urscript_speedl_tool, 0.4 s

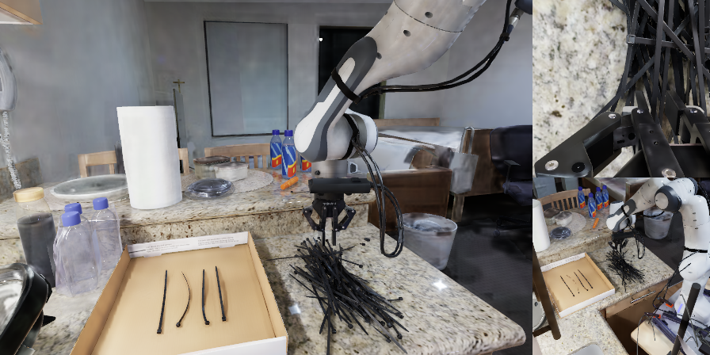R 154 344 690, 0 100 -9, -100 0 3, 22. Camera 394, -1 24 97, 100 2 0

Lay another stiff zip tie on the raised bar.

speedl(in_tool([0.001, 0.000, -0.001, 0.00, 0.00, 0.00]), a=5)
rq_move(254)
